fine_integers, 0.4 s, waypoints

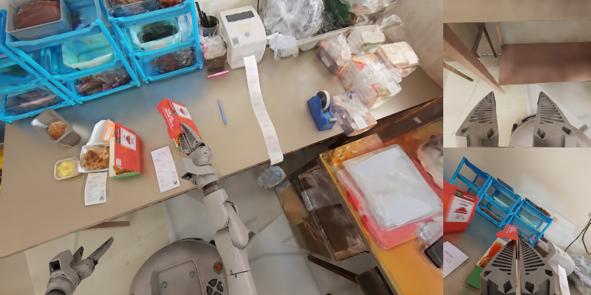R 726 -304 131, 99 13 -3, 12 -80 58, 5. L 454 213 -175, 52 -2 -85, -2 -100 2, 119. Base. Camera 384 -345 725, 35 -11 -93, -31 -95 0
72621,-30417,13121,18928,7531,19217,455,45417,21345,-17550,30055,-210,8423,11882,0,0,0

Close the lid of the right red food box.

75053,-34532,11697,17450,7857,17018,0,45422,21345,-17551,30058,-211,8413,11881,-1,0,-1
